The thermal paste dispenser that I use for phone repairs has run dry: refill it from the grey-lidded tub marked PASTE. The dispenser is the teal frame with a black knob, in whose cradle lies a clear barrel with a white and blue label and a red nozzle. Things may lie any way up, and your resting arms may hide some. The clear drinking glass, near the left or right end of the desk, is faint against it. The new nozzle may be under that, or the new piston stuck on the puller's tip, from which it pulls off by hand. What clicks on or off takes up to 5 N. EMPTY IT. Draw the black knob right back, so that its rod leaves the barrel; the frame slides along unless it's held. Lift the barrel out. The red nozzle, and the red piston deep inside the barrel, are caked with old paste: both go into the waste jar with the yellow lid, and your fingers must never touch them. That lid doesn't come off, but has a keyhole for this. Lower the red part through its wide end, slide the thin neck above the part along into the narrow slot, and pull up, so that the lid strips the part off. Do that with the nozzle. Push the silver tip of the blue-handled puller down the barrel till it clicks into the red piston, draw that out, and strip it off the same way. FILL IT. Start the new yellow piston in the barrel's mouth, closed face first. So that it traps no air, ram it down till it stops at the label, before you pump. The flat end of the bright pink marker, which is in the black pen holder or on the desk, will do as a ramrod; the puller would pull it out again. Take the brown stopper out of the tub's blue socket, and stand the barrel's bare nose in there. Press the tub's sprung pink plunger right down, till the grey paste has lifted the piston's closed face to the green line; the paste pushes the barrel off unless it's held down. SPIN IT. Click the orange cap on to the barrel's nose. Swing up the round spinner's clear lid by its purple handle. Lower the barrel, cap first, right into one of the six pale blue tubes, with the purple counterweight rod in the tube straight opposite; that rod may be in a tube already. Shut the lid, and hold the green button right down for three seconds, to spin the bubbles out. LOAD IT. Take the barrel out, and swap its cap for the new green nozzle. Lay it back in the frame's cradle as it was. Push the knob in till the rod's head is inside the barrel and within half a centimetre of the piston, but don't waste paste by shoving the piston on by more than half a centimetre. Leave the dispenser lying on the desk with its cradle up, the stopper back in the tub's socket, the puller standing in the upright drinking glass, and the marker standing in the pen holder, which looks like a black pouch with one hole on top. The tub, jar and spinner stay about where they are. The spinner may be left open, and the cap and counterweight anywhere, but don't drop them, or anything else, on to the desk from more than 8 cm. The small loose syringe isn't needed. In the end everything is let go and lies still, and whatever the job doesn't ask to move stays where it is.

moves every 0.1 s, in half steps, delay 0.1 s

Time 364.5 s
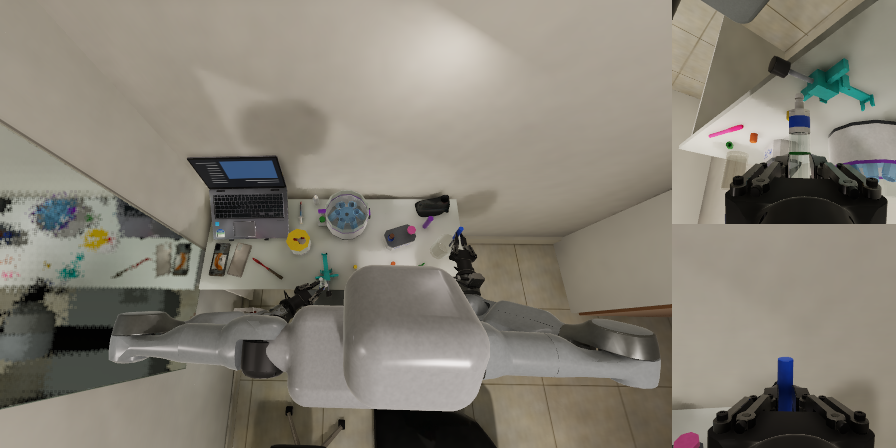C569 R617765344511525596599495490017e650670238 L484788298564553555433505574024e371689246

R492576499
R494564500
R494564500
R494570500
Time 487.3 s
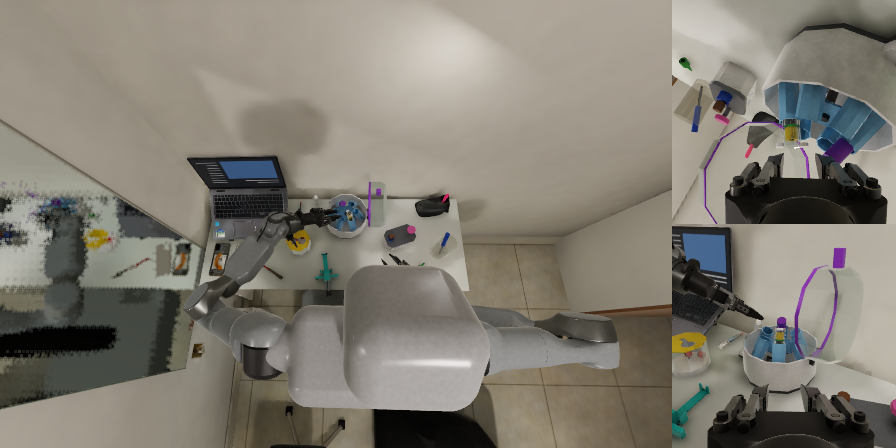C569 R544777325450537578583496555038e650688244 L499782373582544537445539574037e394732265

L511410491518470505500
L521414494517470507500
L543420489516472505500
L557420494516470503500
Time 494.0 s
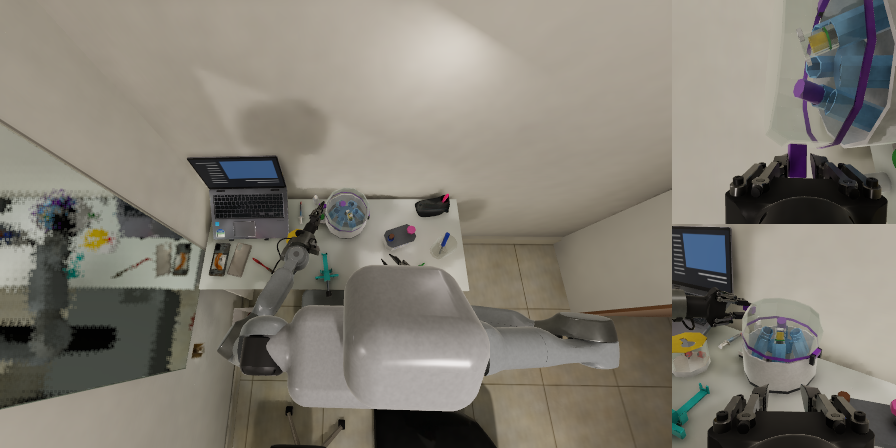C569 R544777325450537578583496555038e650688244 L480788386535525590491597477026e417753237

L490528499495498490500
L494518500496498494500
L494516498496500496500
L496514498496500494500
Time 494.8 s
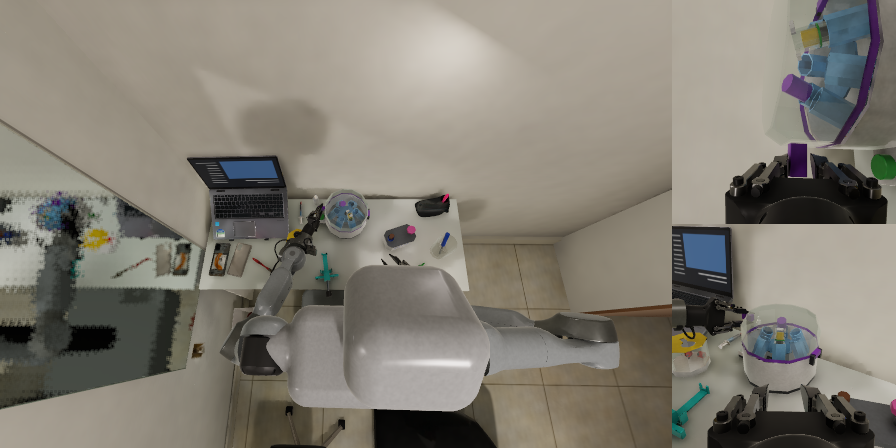C569 R544777325450537578583496555038e650688244 L479795386538525589501596472026e419754237

L496510500
L496506500
L496506500
L496506500
L496506500
L498506500
L498506498
L498504498
L498504498
L495502490
L490498479
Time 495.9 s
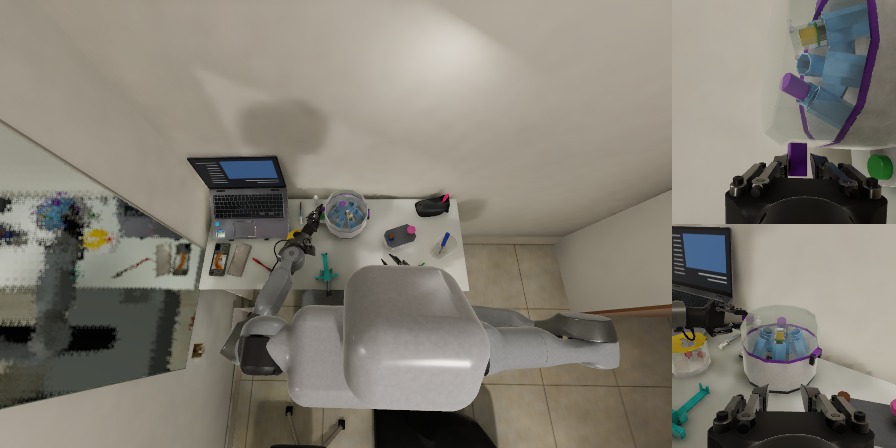C569 R544777325450537578583496555038e650688244 L478796386538525589503596472026e419754236

L485494465498500500510
L483492457498500500510
L484488449496500500506
L485480443492500497500
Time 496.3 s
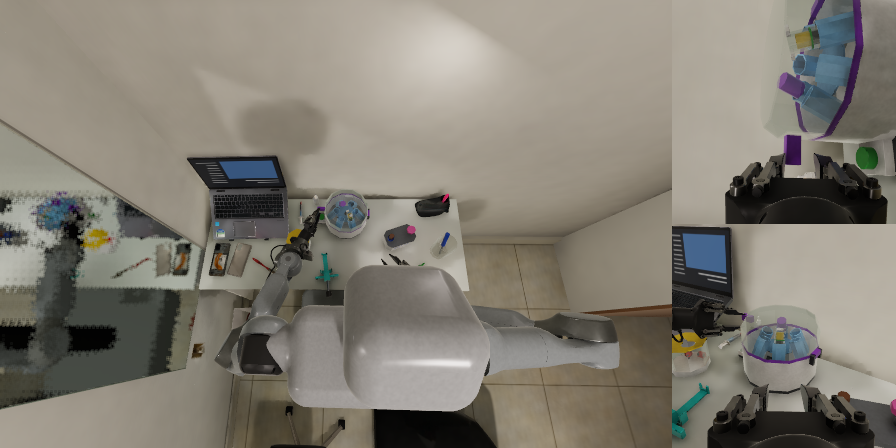C569 R544777325450537578583496555038e650688244 L475795378538527589503595470034e416751230

L490474445480498494495
L496472450471498492495
L501468464471498492491
L498476474471498492493
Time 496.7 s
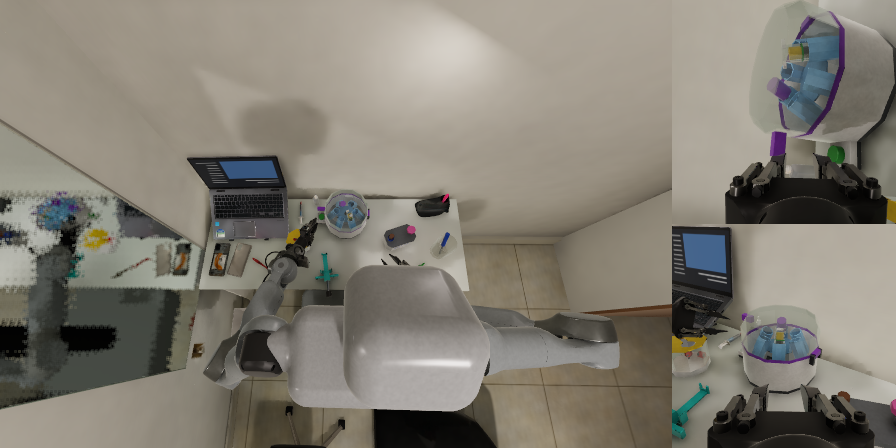C569 R544777325450537578583496555038e650688244 L472795366537542583508587452030e411747223

L499480486469498491490
L496484496468498493493
L497484510471498492491
L497492514471498492494
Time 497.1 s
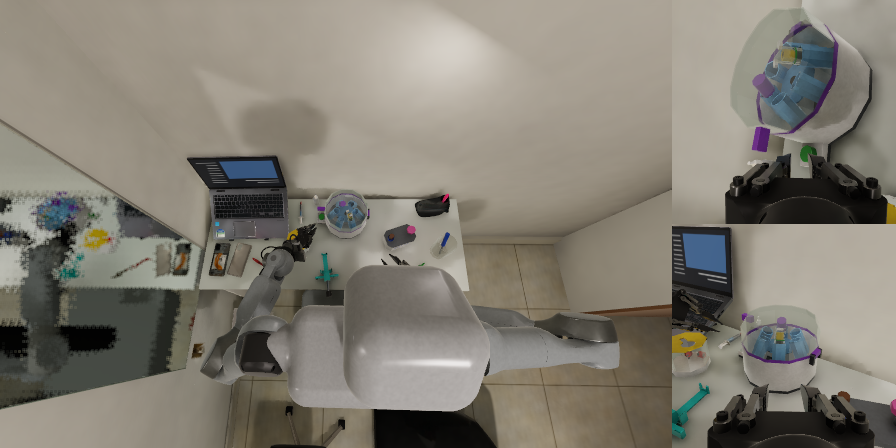C569 R544777325450537578583496555038e650688244 L471796361539561569513571430020e409747227

L494498524468496493491
L493504532468496493493
L499506542469498491493
L498516544467498491500
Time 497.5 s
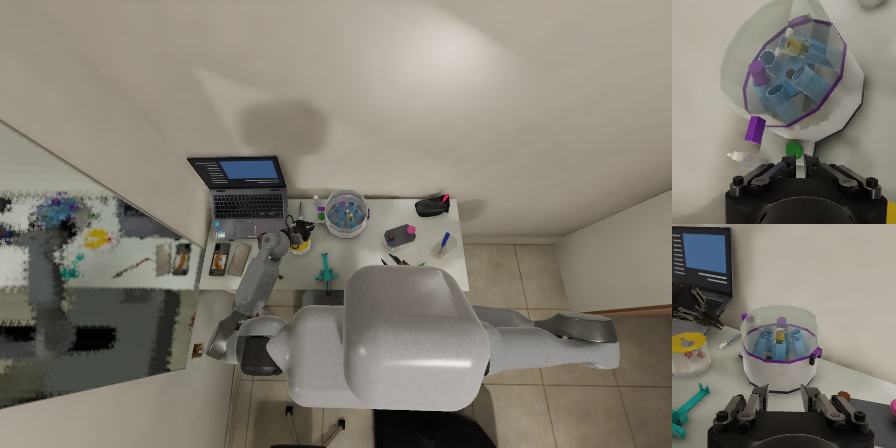C569 R544777325450537578583496555038e650688244 L470798363541573555518553417011e410749239

L499524558470496494492
L503530562476496494495
L506528549482498495500
L509528533492500497500
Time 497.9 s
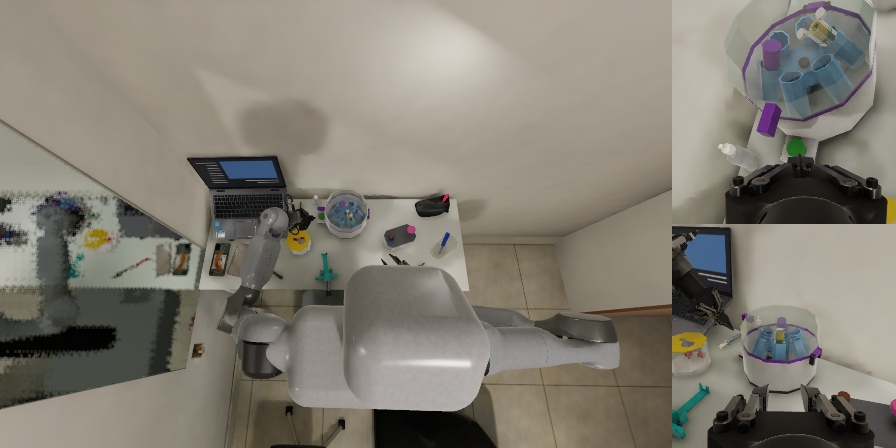C569 R544777325450537578583496555038e650688244 L470805373544582537523530407000e415750260

L516528521e510500523
L519526514e509500515
L515518513
L513512513
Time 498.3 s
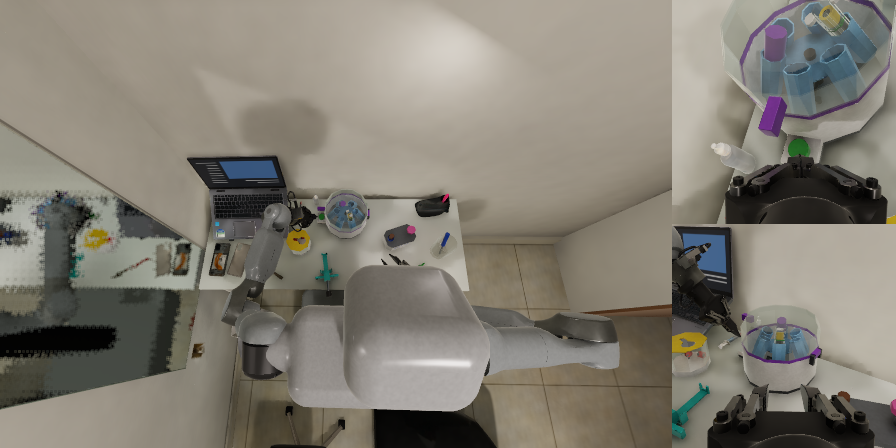C569 R544777325450537578583496555038e650688244 L473811376545582534523526406000e418750265

L511508511
L509506511
L509504511
L507502511
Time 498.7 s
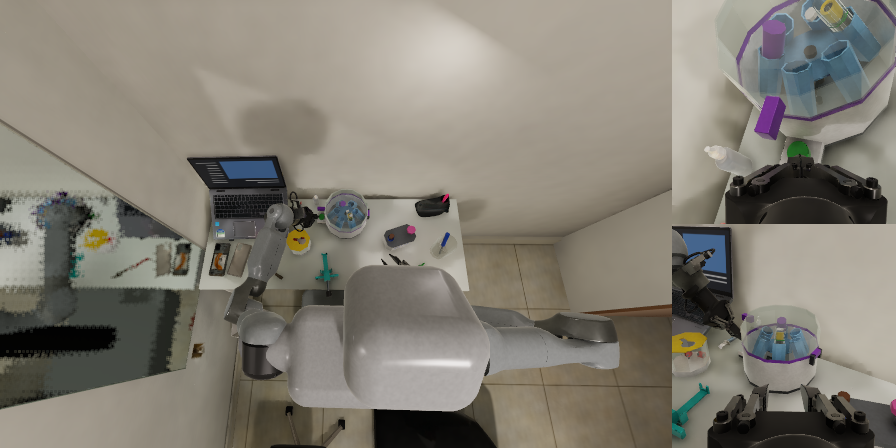C569 R544777325450537578583496555038e650688244 L474814377545582534523526406000e419751266

L509502511
L509502511
L507500509
L503496508
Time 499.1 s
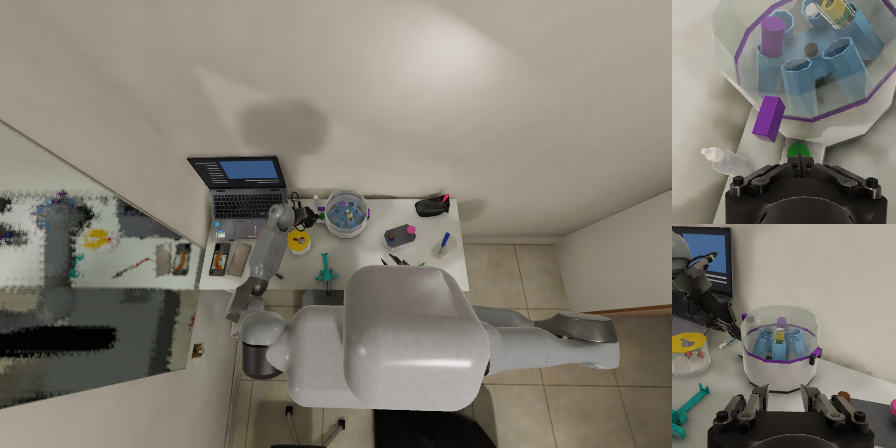C569 R544777325450537578583496555038e650688244 L475816377545582534523526406000e421751267

L503492508
L504492506
L504492506
L504492506
L504492504
L504496504
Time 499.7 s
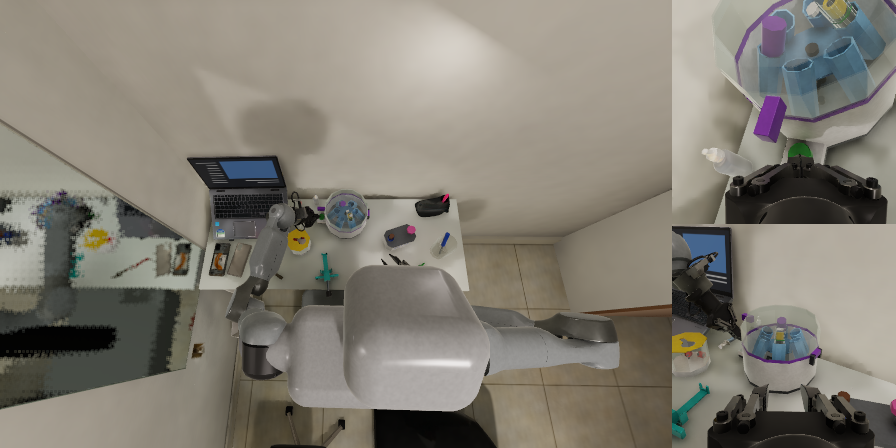C569 R544777325450537578583496555038e650688244 L475816378545582535523527406000e421751267

L502498502
hold
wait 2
L500508500
L500514500
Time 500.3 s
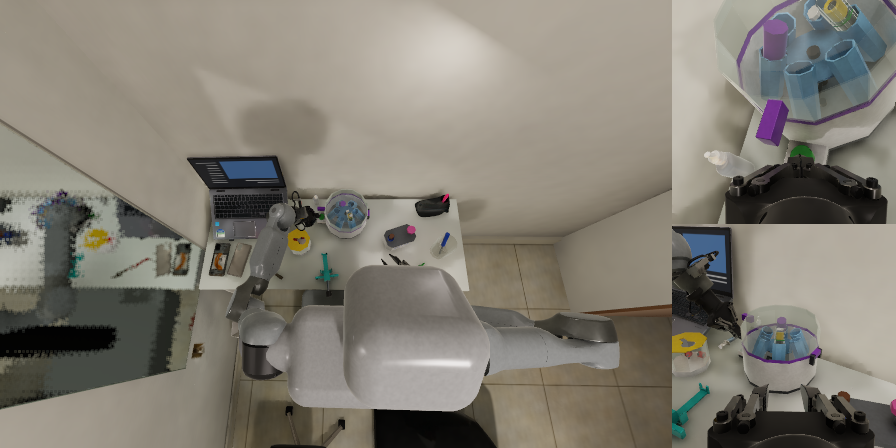C569 R544777325450537578583496555038e650688244 L476815379545582535523528407000e421751267

L500518498
L498518498
L498518498
L498514496
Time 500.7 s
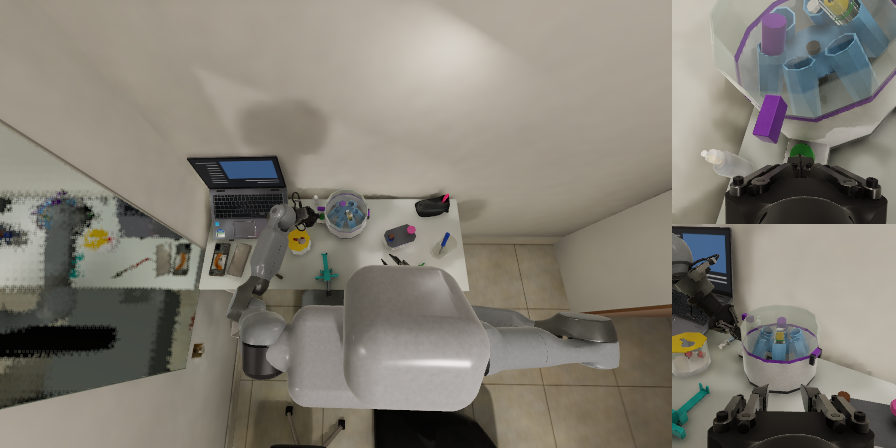C569 R544777325450537578583496555038e650688244 L476817379545582536523528407000e421751267

L500512496
L500516496
L500520494
L498518494
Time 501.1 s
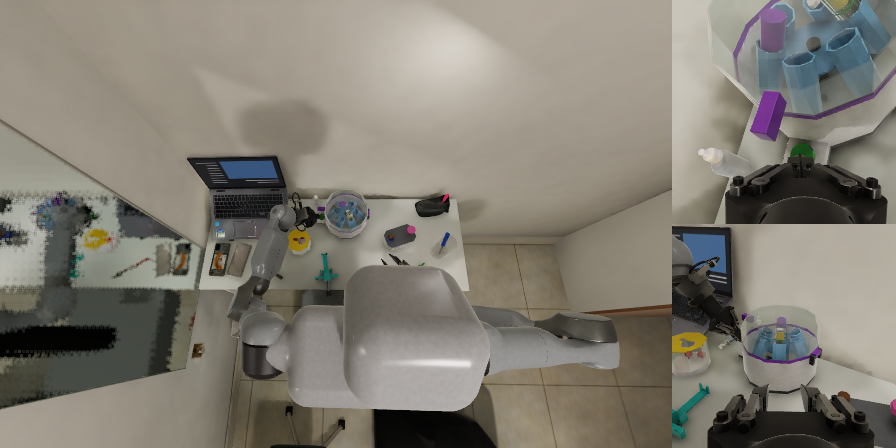C569 R544777325450537578583496555038e650688244 L476819379545582536523528407000e422751267

L498514494
L498510494
L498510494
L498510494
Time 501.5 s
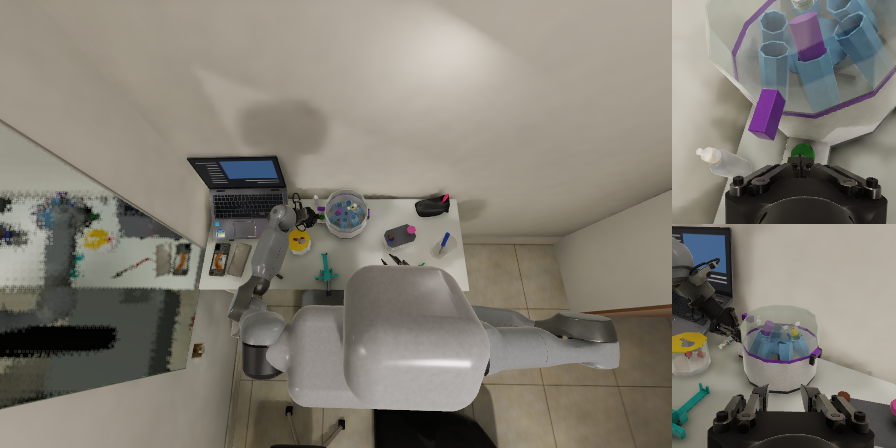C569 R544777325450537578583496555038e650688244 L476820380545581536523528407000e422751267

L498510494
L498510494
L498510494
L498510494
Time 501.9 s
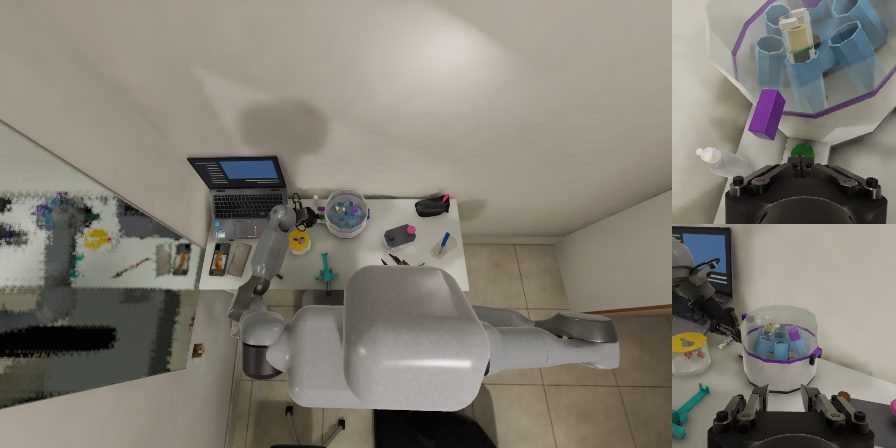C569 R544777325450537578583496555038e650688244 L476820380545581536523528407000e422751267

L498510494
L498510494
L498510494
L498510494
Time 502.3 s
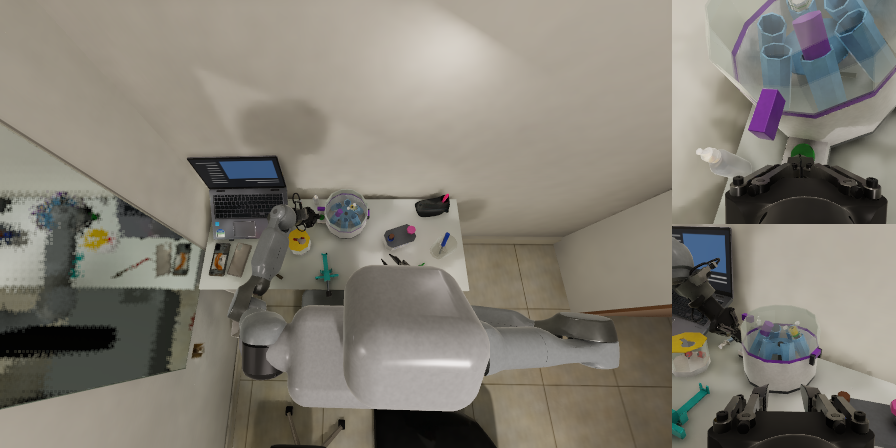C569 R544777325450537578583496555038e650688244 L476820380545581536523528407000e422751267

L498510494
L498510494
L498510494
L498510494
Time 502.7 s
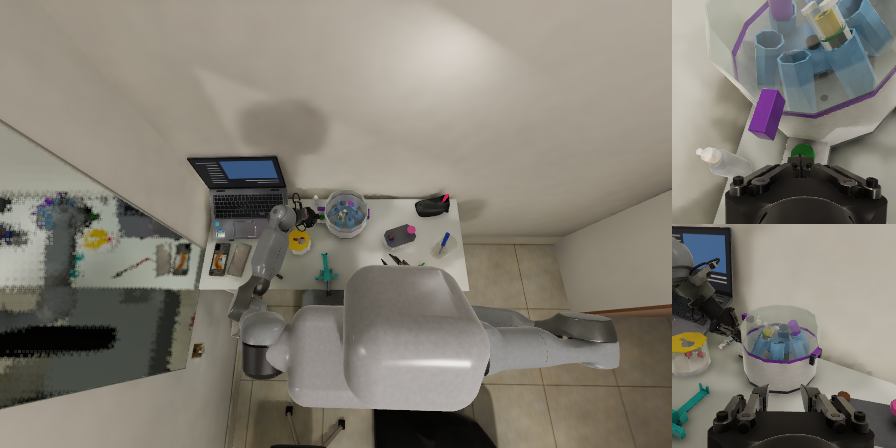C569 R544777325450537578583496555038e650688244 L476820380545581536523528407000e422751267

L498510494
L498510494
L498510494
L498510494
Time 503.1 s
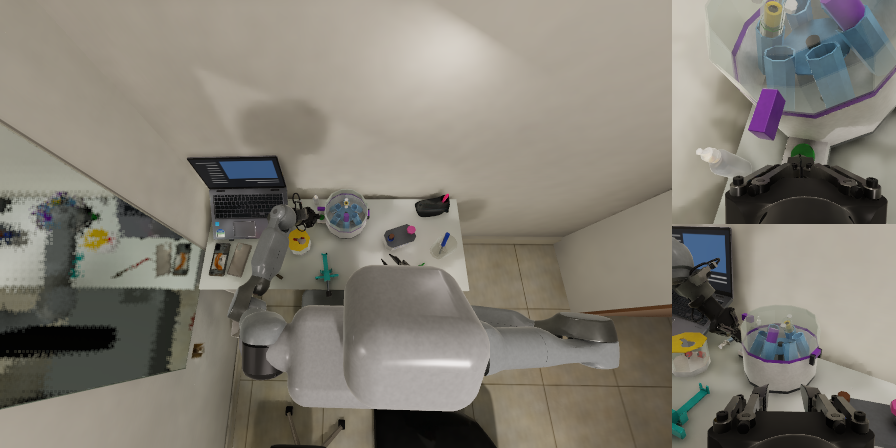C569 R544777325450537578583496555038e650688244 L476820380545581536523528407000e422751267

L498510494
L498510494
L498510494
L498510494
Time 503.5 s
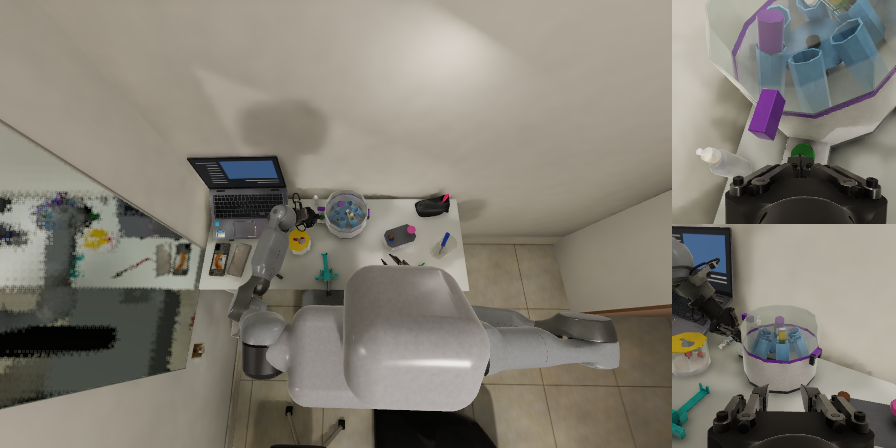C569 R544777325450537578583496555038e650688244 L476820380545581536523528407000e422751267

L498510494
L498510494
L498510494
L498510494
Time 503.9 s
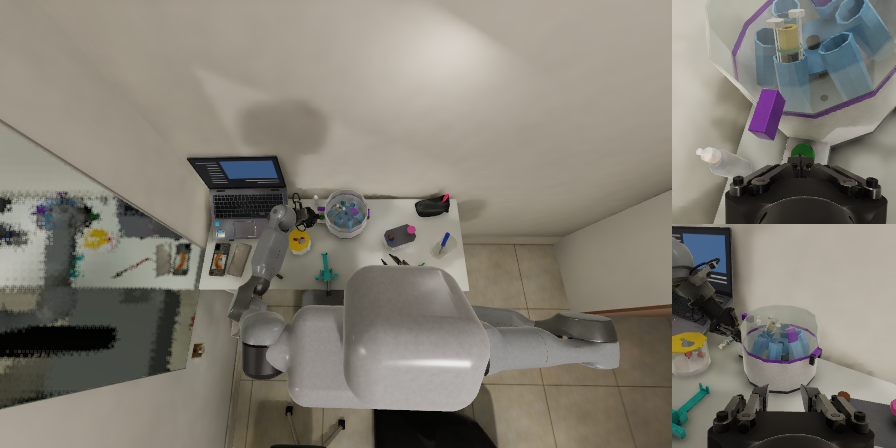C569 R544777325450537578583496555038e650688244 L476820380545581536523528407000e422751267

L498510494
L498510494
L498510494
L498510494
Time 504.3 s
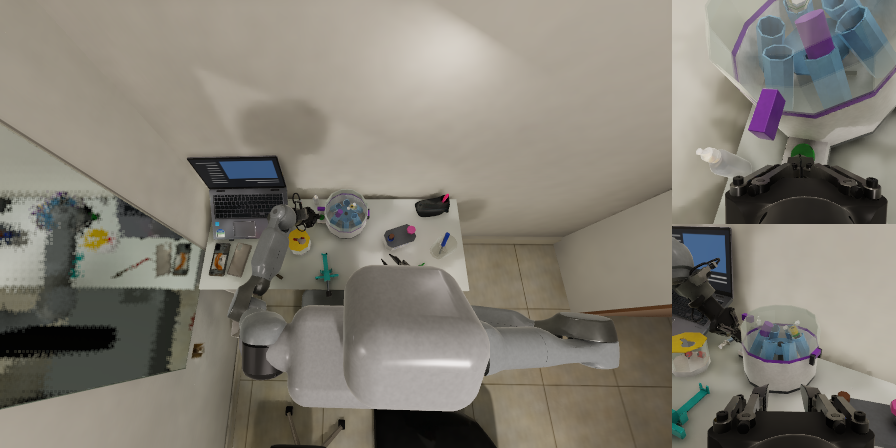C569 R544777325450537578583496555038e650688244 L476820380545581536523528407000e422751267

L498510494
L498510494
L498510494
L498510494
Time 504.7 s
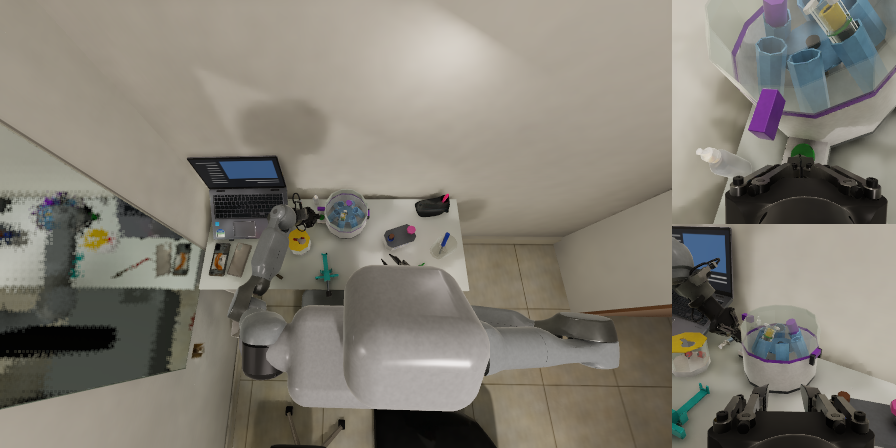C569 R544777325450537578583496555038e650688244 L476820380545581536523528407000e422751267

L498510494
L498510494
L498510494
L498510494
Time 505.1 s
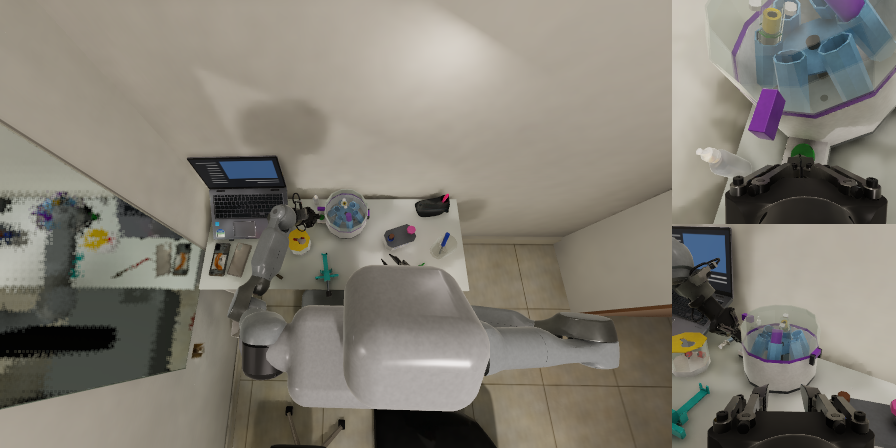C569 R544777325450537578583496555038e650688244 L476820380545581536523528407000e422751267

L498510494
L498510494
L498510494
L498510494
L498510494
L499510492
L499498492
L499488492
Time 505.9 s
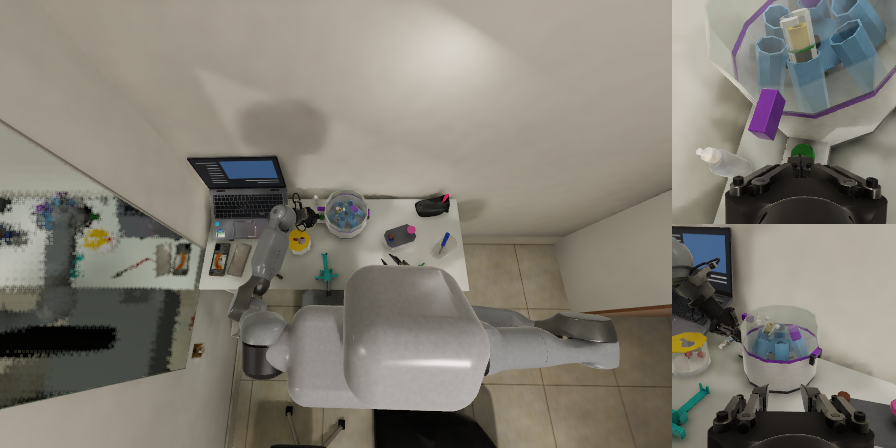C569 R544777325450537578583496555038e650688244 L476820380545581536523528407000e422751267

L491466487
L481450484
L469428482
L464420475
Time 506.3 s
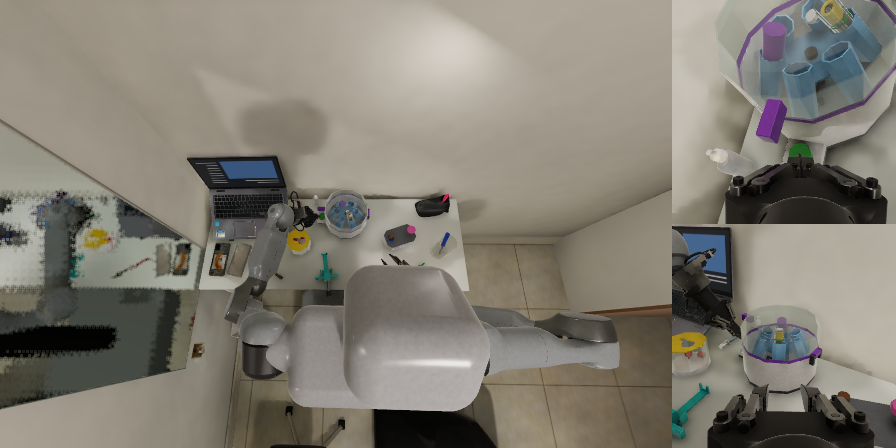C569 R544777325450537578583496555038e650688244 L474812377545582535522527406000e419750266

L475452484
L492484495
L500502494
L498502496
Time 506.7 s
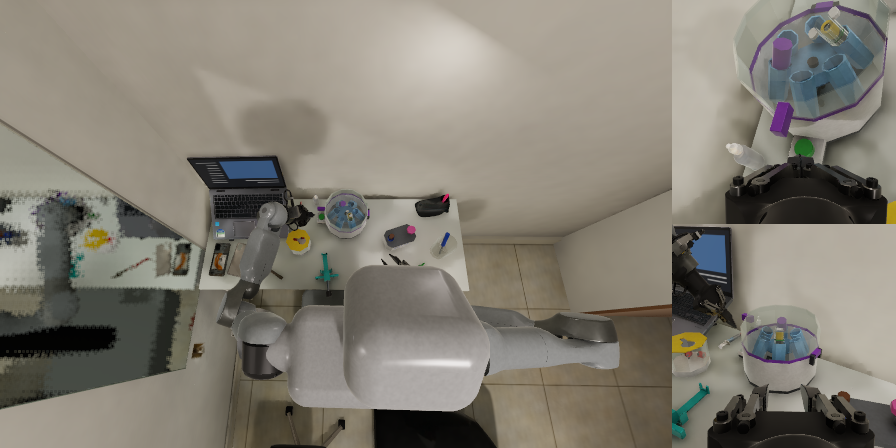C569 R544777325450537578583496555038e650688244 L470803375545582536522528407000e414748264

hold
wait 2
L499490482508500503514
L501480464516500505506
L504474454527504508506
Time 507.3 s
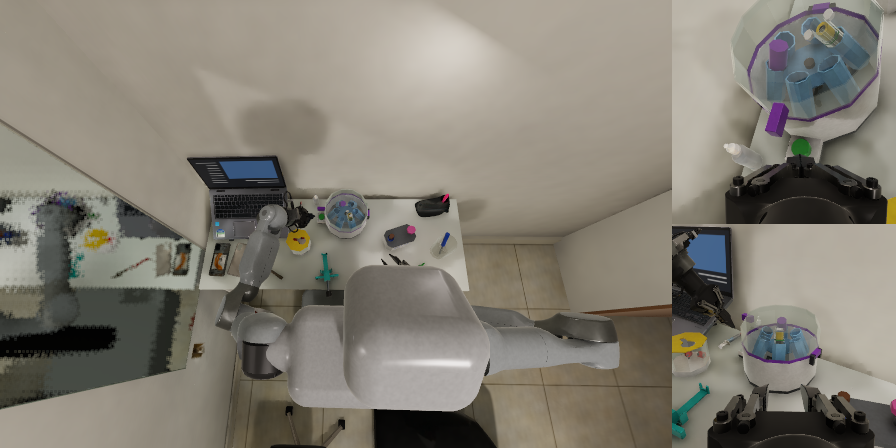C569 R544777325450537578583496555038e650688244 L470803373545581537523530407002e414749261

L506468454535504509500
L509470459535504509507
L511472465534506507507
L508476477534506507509
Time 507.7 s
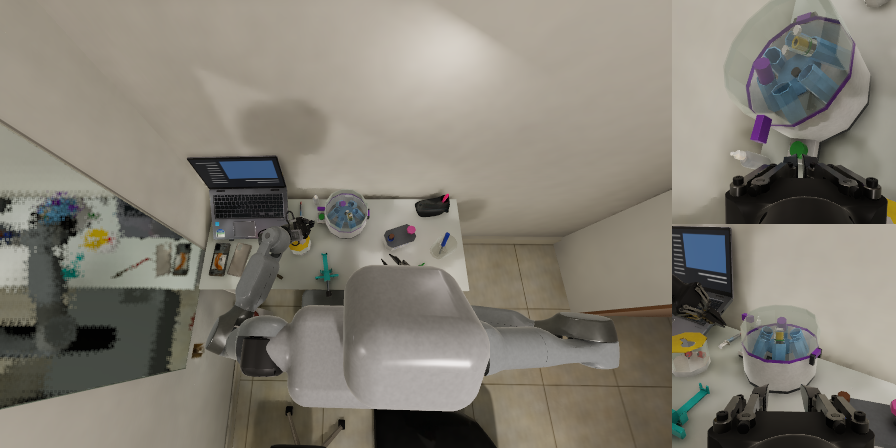C569 R544777325450537578583496555038e650688244 L470797365540572556518554418009e409748241

L505482482535504509506
L509486489535504509509
L511490493534504507506
L512494501532504507509
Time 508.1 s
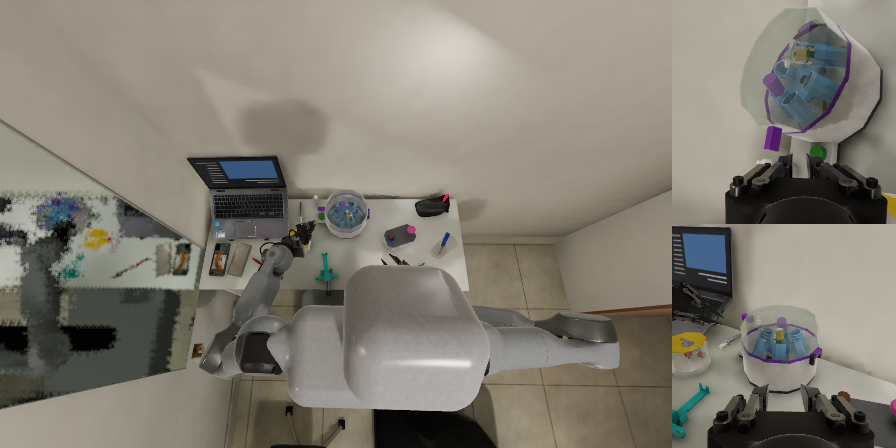C569 R544777325450537578583496555038e650688244 L471792364538558573512575435019e408746228

L511500507532504507506
L511504517533504509509
L508510523531504509506
L509512513516504503500
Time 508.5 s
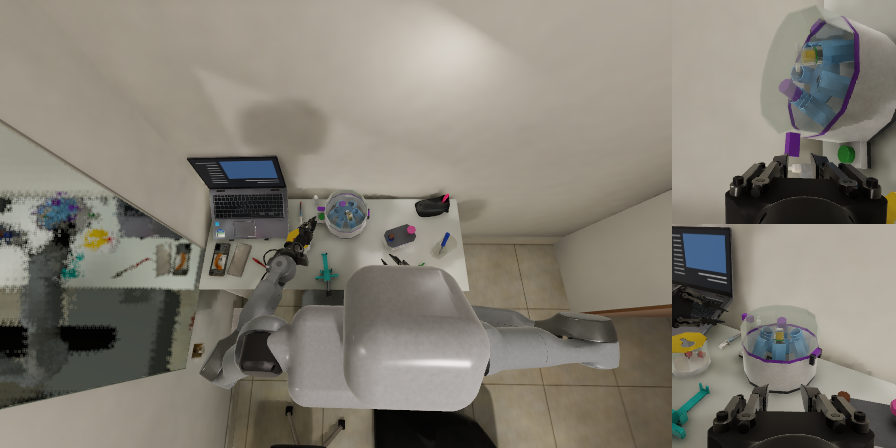C569 R544777325450537578583496555038e650688244 L472790368537539584506589456028e409746223

L505512512508502503506
L504502520512502503506
L507506519512502501500
L505506514508500501500
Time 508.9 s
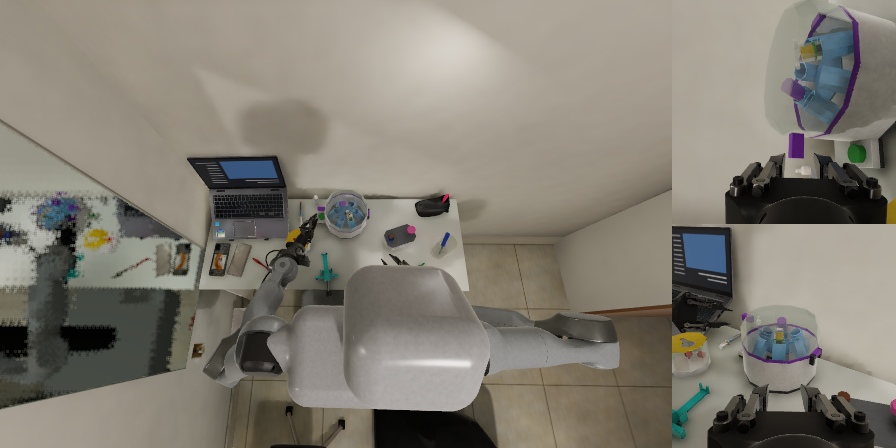C569 R544777325450537578583496555038e650688244 L472791371537533587503593463034e411747224

L507506513506500502500
L507502513508502503500
L505502512508502501500
L505504512506502500500
